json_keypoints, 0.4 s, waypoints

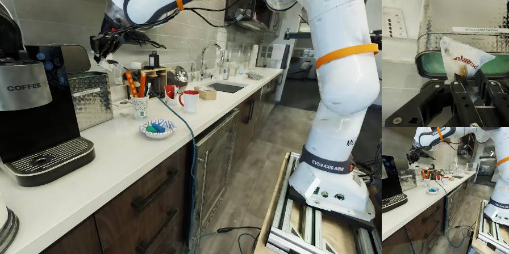R 803 185 286, 61 12 -79, -17 99 1, 24. Camera 86 637 351, 48 -77 -41, -84 -55 5
{"arm": {"points": [730.5, 171.2, 380.3, 806.9, 163.3, 285.6, 799.4, 206.8, 286.1]}}

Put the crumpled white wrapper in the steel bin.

{"arm": {"points": [741.9, 175.3, 385.8, 819.4, 176.1, 293.7, 816.8, 196.0, 293.8]}}
